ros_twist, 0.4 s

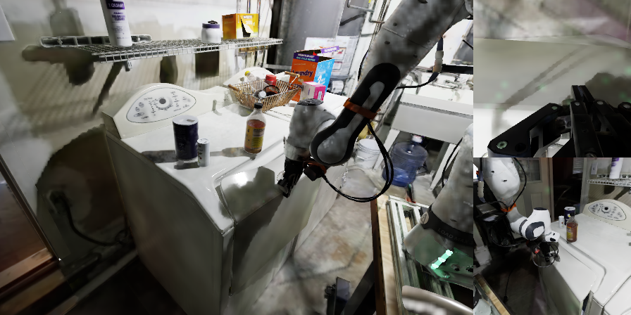R 435 -21 -97, 2 -2 -100, 31 95 -1, 0. Camera 349 637 435, 34 -78 -53, -90 -43 5

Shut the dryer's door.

twist: {linear: {x: 0.031, y: -0.011, z: 0.000}, angular: {x: 0.01, y: 0.01, z: 0.12}}
gripper: {position: 0.000}
